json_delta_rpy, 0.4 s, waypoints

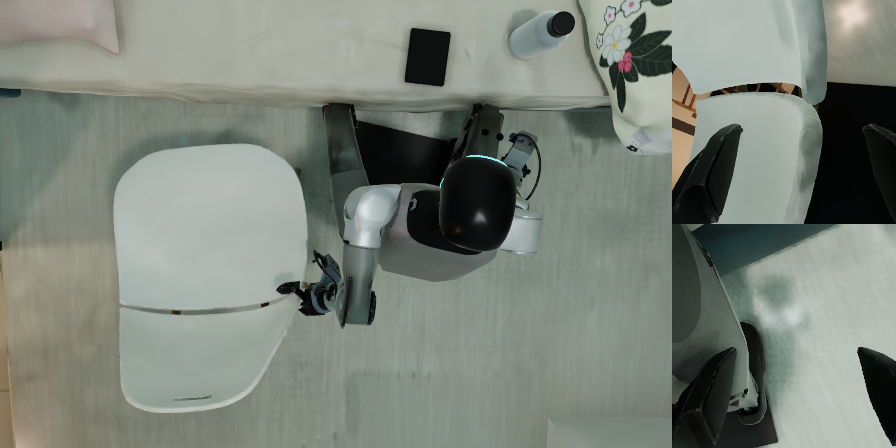R 146 -217 270, 43 -11 -90, -22 -98 2, 78. L -292 245 519, -38 66 -65, -53 -73 -43, 77. Camera 95 219 1898, -14 -3 -99, 22 -97 -1

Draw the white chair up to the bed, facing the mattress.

{"left": {"position": {"x": -41.9, "y": 30.6, "z": 37.9}, "rotation": {"roll": 6.3, "pitch": 18.9, "yaw": -14.5}, "grip": 1.00}}
